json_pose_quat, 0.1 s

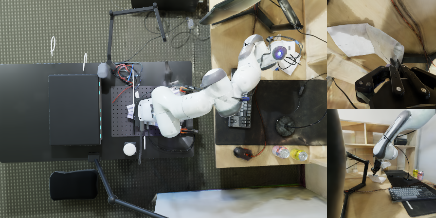R 645 370 141, 29 30 -91, -72 70 1, 9. Camera -62 15 1981, 3 0 -100, 100 -3 3
{"arm": {"position": [0.645, 0.370, 0.141], "rotation": [0.196, -0.379, 0.900, 0.086], "gripper": 0.009}}

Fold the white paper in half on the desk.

{"arm": {"position": [0.647, 0.372, 0.141], "gripper": 0.000}}
